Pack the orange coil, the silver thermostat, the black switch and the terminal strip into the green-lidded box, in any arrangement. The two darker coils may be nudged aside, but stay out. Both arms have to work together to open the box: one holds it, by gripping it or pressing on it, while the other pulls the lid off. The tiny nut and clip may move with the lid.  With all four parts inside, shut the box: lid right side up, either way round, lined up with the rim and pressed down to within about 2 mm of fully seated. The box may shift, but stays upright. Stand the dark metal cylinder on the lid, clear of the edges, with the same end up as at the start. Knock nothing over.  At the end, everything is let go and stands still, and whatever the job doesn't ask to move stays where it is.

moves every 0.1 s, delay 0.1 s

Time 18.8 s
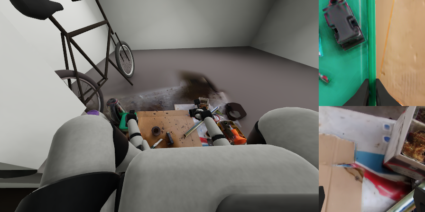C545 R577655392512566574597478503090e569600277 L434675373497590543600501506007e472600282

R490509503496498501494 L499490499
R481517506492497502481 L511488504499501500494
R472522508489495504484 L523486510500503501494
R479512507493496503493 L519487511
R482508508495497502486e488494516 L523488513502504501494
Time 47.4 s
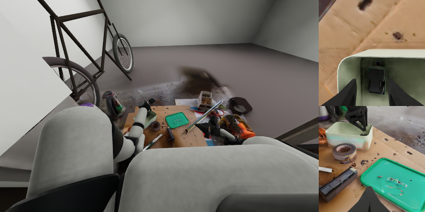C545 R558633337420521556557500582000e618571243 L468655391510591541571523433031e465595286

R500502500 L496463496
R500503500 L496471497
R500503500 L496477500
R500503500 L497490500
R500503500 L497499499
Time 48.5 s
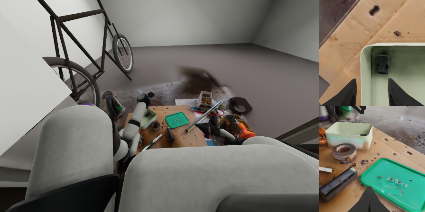C545 R558633337420521556557500582000e618571243 L468641390509591540571523433031e459594285

R500502500 L499503499
R500502500 L500503500
R500503500 L500503500
R500503500 L500502500
R500502500 L500502500
R500503500 L500503500
R500503500 L500503500
R500502500 L500502500
R500503500 L500502500
R500504500 L500502500
R500502500 L500503500
L500503500
R500503500 L540523489498507495500e514510495
R500504500 L630555462495521484500e543523482
R500502500 L617548465495518485500e539520484
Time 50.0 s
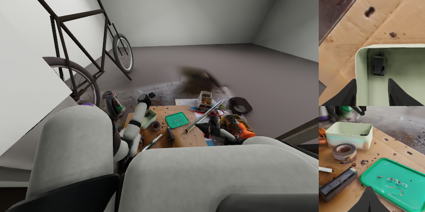C545 R557633337419521555557500582000e618571243 L484647387517591538564519426031e464596283

L649539446494521477500e550520478
R500503500 L616513463500515480500e542513482
R500503500 L587506472500511485500e529509488
R500502501 L524503491499502495500
R500502500 L489503508502497501500
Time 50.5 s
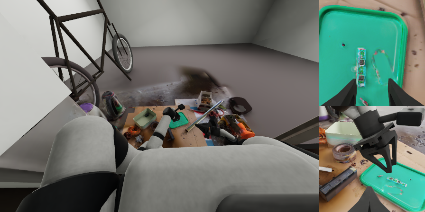C545 R558633337420521556557500582000e618571243 L534658370549584524546498411031e481602276

R500503500 L495502504
R500503500 L499501503
R500502500 L499501502
R500503500 L499503501
R500503500 L500503501
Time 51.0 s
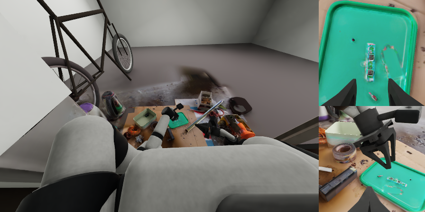C545 R558633337420521556557500582000e618571243 L533657371548584526548500412031e481602276

L500502501
R500503500 L500502500
R500503500 L500503500
R500502500 L501503500
R500502500 L500503500
R500503500 L500502500
R500503500 L503508501499502501500
R500502500 L506513502499503502500
R500503500 L511521505499504503500
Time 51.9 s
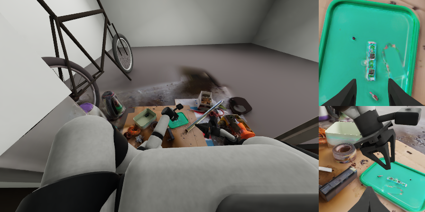C545 R558633337420521556557500582000e618571243 L533661370547585524547499411031e482600278

R500503500 L515522510500505503500
R500502500 L515520510500504502500
R500502500 L514516509500503501500
R500503500 L511512508
R500503500 L509509506
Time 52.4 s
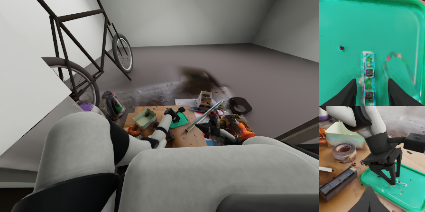C545 R558633337420521556557500582000e618571243 L538671373546587520542499409031e487595286

R500502500 L506506504
R500503500 L504506501
R500503500 L502504500501501500468
R500502500 L500505499500501501468
R500502500 L501504499500501500482
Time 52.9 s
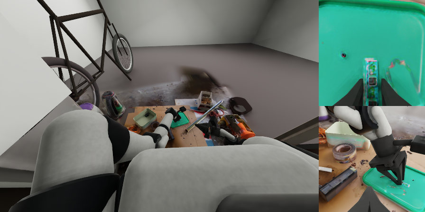C545 R558633337420521556557500582000e618571243 L540671375546586521542500409010e489592289

R500503500 L501504499500501500490
R500503500 L500504499500500500490
R500502500 L500503499500500500490
R500503500 L500502499
R500503500 L501502499
R500502500 L500498498
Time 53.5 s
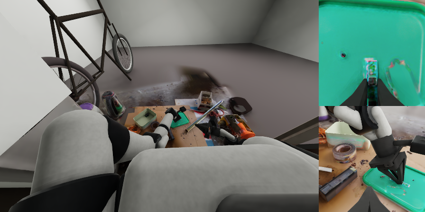C545 R558633337420521556557500582000e618571243 L540671375546586521542500409010e489593289

R500502500 L500493498
R500503500 L496480498
R500503500 L491471498
R500502500 L490473499
R500503500 L490481498
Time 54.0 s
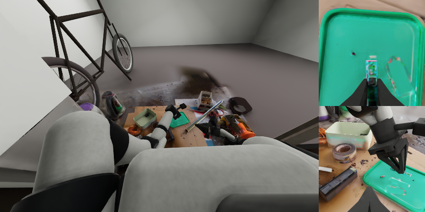C545 R558633337420521556557500582000e618571243 L539660376546586523541502409010e486595286

R500503500 L495494495
R500502500 L498501496
R500502500 L501503497
R500503500 L502503497
R500503500 L502503497
R500502500 L502502497
R500502500 L502503497
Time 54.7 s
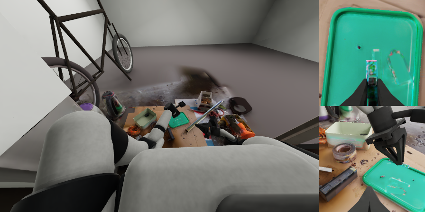C545 R558633337420521556557500582000e618571243 L536657376546586522541501409010e483596284

R500503500 L501503499
R500503500 L500503499
R500503500 L500503500
R500502500 L500503500
R500502500 L500503500
R500503500
R500503500 L500502500
R500502500 L500502500
R500503500 L500503500
R500503500 L500503500
R500502500 L490500502500498501490
R500502500 L481497504500496502490
R500503500 L470495505499495502490
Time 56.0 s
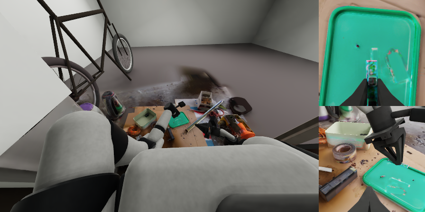C545 R558633337420521556557500582000e618571243 L534656376545587522544500410010e482597284

R500503500 L465494506499494502490
R500502500 L461494508499493503490
R500502500 L462495507499493503490
R500503500 L462495508499493503490
R500503500 L462494510500493503490
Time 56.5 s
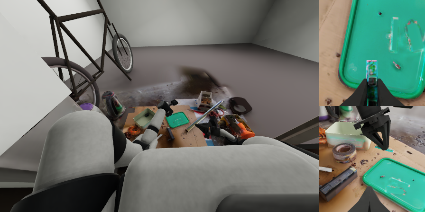C545 R558633337420521556557500582000e618571243 L517653377540589523553498415010e475598282

R500502500 L462496509500494503490
R500503500 L461498509500494503490
R500503500 L461500509499494503490
R500502500 L462501509499494503490
R500502500 L462500509500494503490
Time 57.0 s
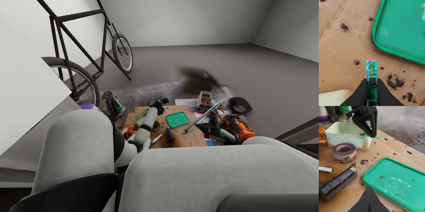C545 R558633337420521556557500582000e618571243 L499652379534591525562499421010e469598282

R500503500 L462501508500494503490
R500503500 L462502508500494502490
R500502500 L463502509499494502490
R500502500 L465502509500495502490
R500503500 L470510508500496502490
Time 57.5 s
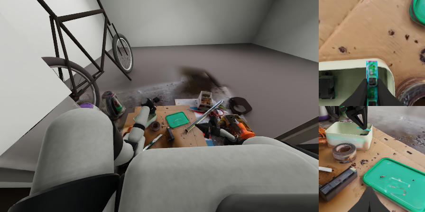C545 R558633337420521556557500582000e618571243 L481652382528592527571499429010e465597283

R500503500 L473518506500497502490
R500502500 L485527505
R500503500 L495531505
R500503500 L503528504
R500502500 L503521505
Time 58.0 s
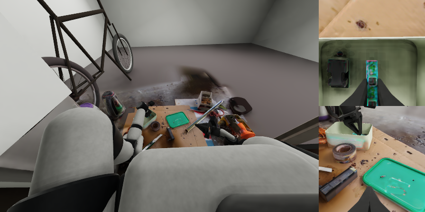C545 R558633337420521556557500582000e618571243 L473664382525593526573499431010e465596284

R500503500 L500511506
R500503500 L501505506
R500502500 L500502506502500500517
R500502500 L500501505501500500517
R500503500 L500499505501500501514
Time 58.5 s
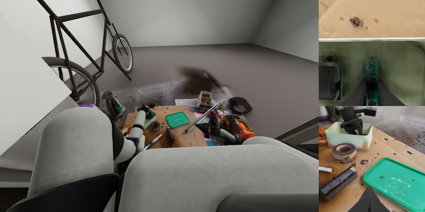C545 R558633337420521556557500582000e618571243 L473670382526593526573499432017e467596286

R500503500 L500498506
R500502500 L500499505
R500502500 L499499504
R500503500 L500500503
R500503500 L500491502
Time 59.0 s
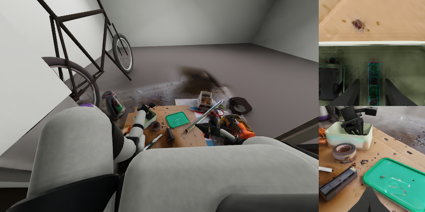C545 R558633337420521556557500582000e618571243 L473669383526593527573500432025e466595286

R500502500 L499482502
R500502500 L500468500
R500503500 L497463497
R500503500 L496460497500500500515
R500502500 L497462496499500500515
